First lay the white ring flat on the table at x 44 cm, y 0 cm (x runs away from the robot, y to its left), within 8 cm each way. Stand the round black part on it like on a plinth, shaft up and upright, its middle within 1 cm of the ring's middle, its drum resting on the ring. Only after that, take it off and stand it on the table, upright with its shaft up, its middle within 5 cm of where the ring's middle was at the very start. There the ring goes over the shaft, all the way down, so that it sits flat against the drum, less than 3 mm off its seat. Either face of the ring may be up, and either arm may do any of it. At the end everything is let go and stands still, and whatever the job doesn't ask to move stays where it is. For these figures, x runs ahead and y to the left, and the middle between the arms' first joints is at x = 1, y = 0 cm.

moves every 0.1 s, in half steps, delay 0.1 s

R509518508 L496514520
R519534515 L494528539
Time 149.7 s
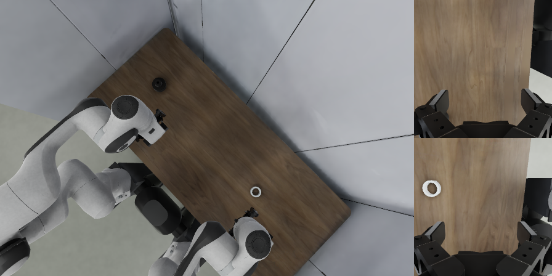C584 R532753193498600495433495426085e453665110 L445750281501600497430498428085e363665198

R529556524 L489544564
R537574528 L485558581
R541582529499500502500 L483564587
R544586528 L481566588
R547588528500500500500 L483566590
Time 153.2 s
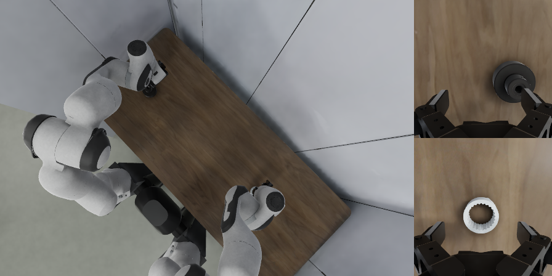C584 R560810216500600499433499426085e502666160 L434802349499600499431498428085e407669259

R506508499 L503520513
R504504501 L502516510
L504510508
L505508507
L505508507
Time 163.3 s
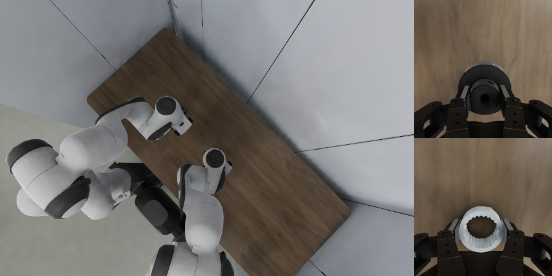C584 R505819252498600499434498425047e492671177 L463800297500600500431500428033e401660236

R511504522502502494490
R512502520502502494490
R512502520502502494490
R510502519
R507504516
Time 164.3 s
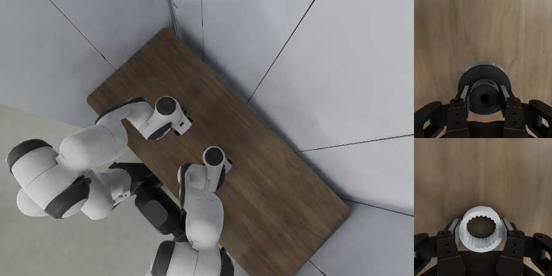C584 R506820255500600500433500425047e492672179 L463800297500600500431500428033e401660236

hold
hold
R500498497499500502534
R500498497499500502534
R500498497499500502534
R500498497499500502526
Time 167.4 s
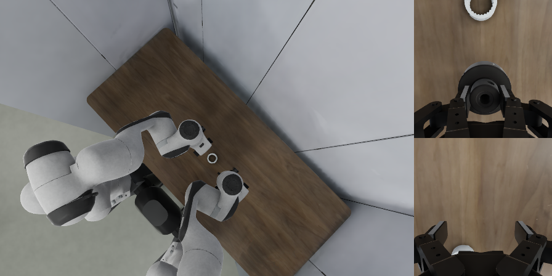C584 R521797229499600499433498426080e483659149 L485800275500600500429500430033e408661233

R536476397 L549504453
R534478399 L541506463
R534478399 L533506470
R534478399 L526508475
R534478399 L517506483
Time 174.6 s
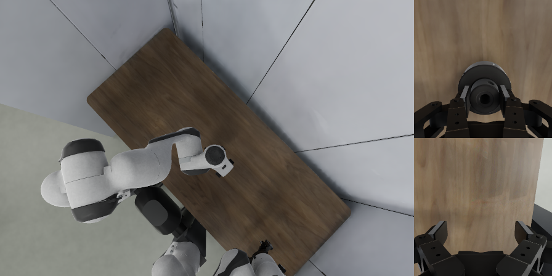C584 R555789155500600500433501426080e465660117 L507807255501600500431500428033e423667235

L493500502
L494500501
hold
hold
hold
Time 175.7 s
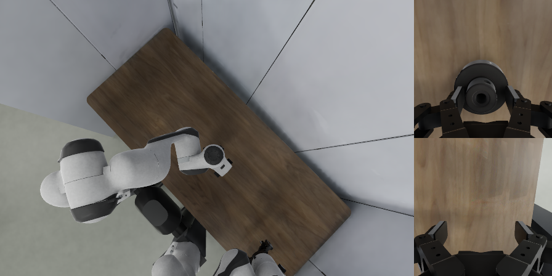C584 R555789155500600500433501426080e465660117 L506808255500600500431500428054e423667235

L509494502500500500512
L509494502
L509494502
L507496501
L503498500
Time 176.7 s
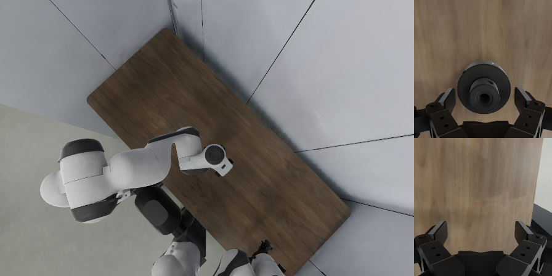C584 R555789155500600500433500426080e465660117 L506807255500600500431500428070e423667235

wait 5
L501500498500500500460
L501500498500500500460
L502500501500500500460
L502500501500500500460
L502500501500500500460
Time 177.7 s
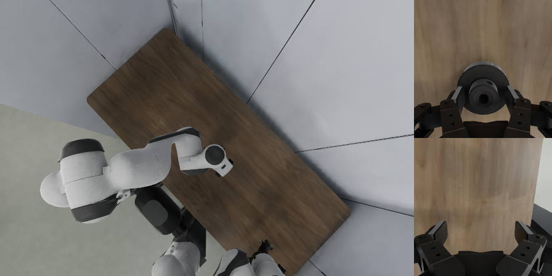C584 R555789155500600500433500426080e465660117 L507807255500600500430500428044e423667235

L500500500500500500460
L500502500500500500467
L500502500500500500467
L500502500500500500467
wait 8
L501480498
L504458498
L525444482
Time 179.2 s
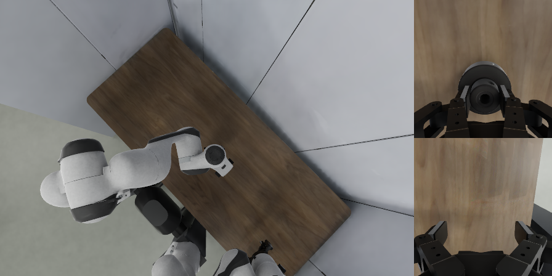C584 R555789155500600500433500426080e465660117 L507807255499600500430500428033e423666235

L545434467
L552436460
L560452449
L566470443
L574482439
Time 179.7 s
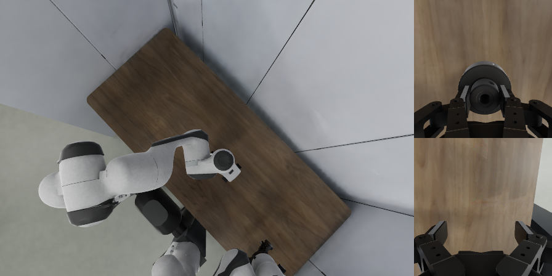C584 R555789155500600500433500426080e465660117 L515799250500600500429500429033e423666233

L579496438
L585504441
L587510442
L588510443
L590510445
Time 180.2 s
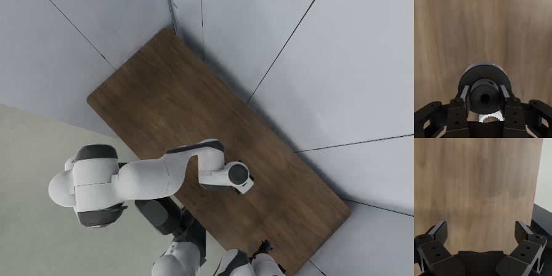C584 R555789155500600500433500426080e465660117 L528798238500600500429500429033e430670232

L591508443
L591508443
L592508441
L592510441
L591516443
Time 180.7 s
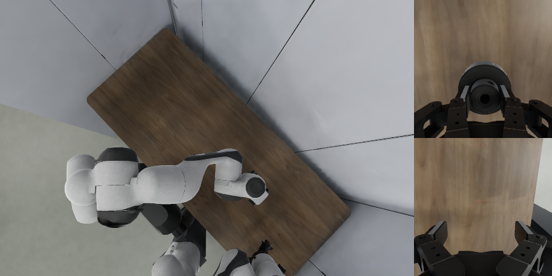C584 R555789155500600500433500426080e465660117 L543800227500600500429500429033e440677231

L590520445
L577520454
L567526462
L555528471
L546524479
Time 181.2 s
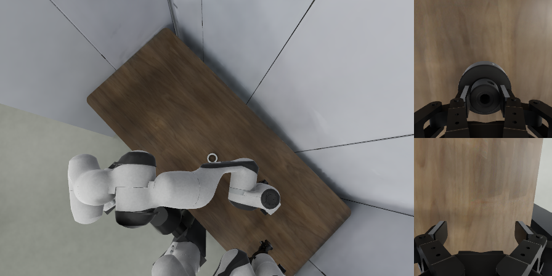C584 R555789155500600500433500426080e465660117 L555804218500600499429499429033e450687229

L536524485
L526520490
L521518494
L515510497
L513508497
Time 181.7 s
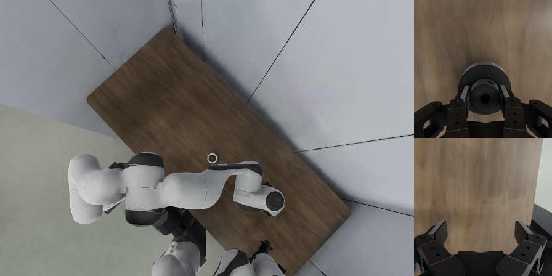C584 R555789155500600500433500426080e465660117 L560810215499600499430498429033e455693228

L510506498
L510506498
L510508498
L510508498
L510504498
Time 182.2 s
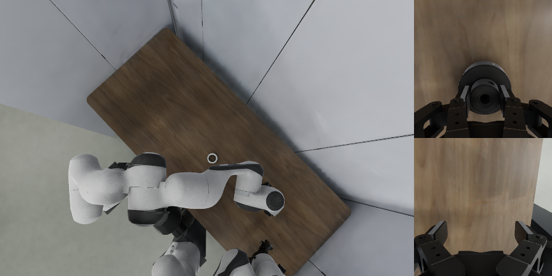C584 R555789155500600500433500426080e465660117 L560812215498600499430498429033e456694228

L511500499
L511498499
L510498498
L510498498
L510498498
L510498498
L507498498
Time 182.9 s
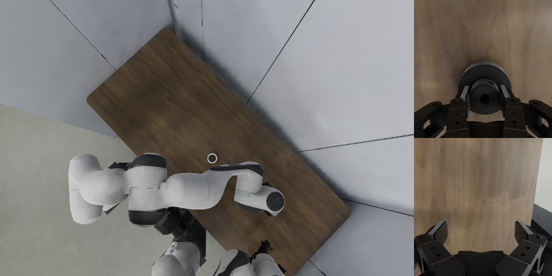C584 R555789155500600500433500426080e465660117 L560813215498600499430498429033e456695227

L506498499
hold
hold
hold
hold
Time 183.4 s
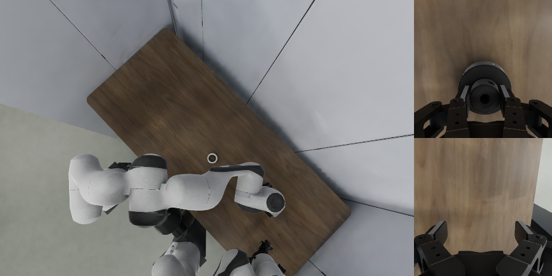C584 R555789155500600500433500426080e465660117 L561813215499600500431500428033e456695227

hold
hold
L498500499500500500540
L498500499500500500540
L498500499500500500540
L497500500500500500539
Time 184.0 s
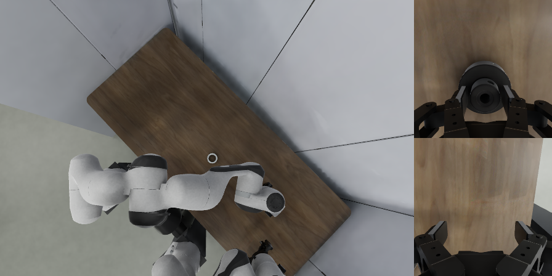C584 R555789155500600500433500426080e465660117 L561813215500600500431500428045e456695227

L497500500500500500531
L497500500500500500522
L497500500500500500514
L497500500500500500505
hold
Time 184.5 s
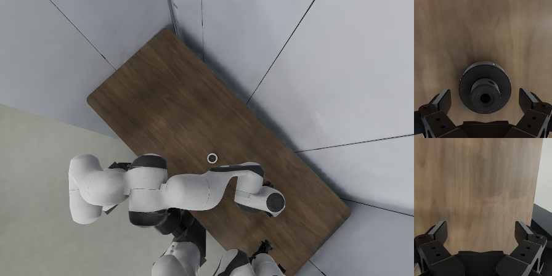C584 R555789155500600500433500426080e465660117 L562813215500600500431500428080e456695227

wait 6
L495478503
L491456505
L468450523
L441450540
L426460548
L413472555
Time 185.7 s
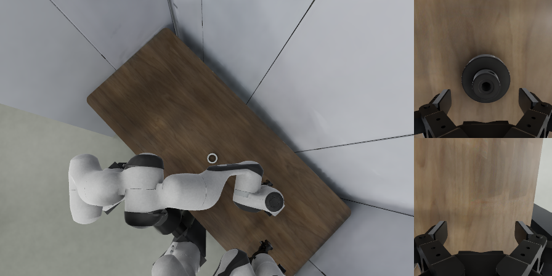C584 R555789155500600500433500426080e465660117 L559808218500600501431501427080e453691227

L407482556
L402490556
L424490538496504502500
L424490538494504501500
L424490538496504499500
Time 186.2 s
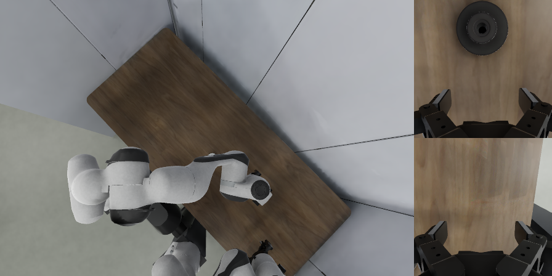C584 R555789155500600500433500426080e465660117 L546807229499600502432501427080e445682231

L416492545496504499500
L434490533494504501500
L430490538494502501500
L428490539494502498500
L421492546494502498500
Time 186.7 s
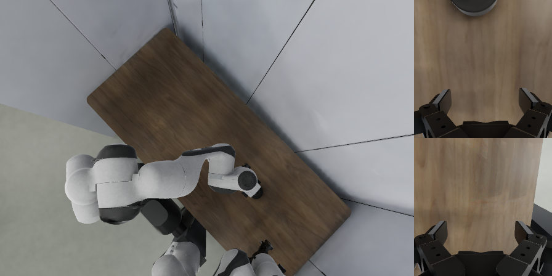C584 R555789155500600500433500426080e465660117 L534808236499600502431501427080e439676233

L435490537496502499500
L433490540
L432492542
L426494545494502498500
L440494538494502498500
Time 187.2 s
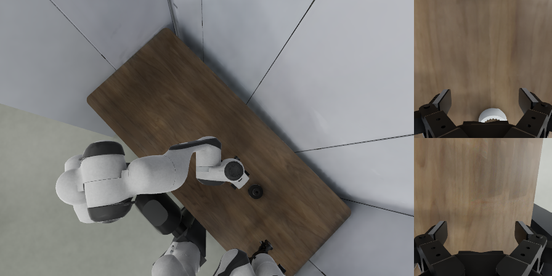C584 R555789155500600500433500426080e465660117 L522809245499600502431501427080e432672235

L444496537
L452496530
L457498527
L462498523
L469498521
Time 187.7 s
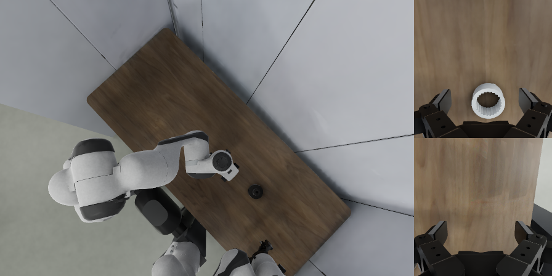C584 R555789155500600500433500426080e465660117 L512810251499600501431501427080e428669236

L480494515
L485496511
L490500510
L491502508
L490506510
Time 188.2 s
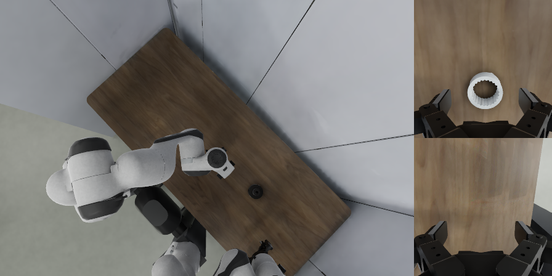C584 R555789155500600500433500426080e465660117 L508812254499600501431501427080e426669236

L491506511
L494504511
L498502509
L502500507
L503498505
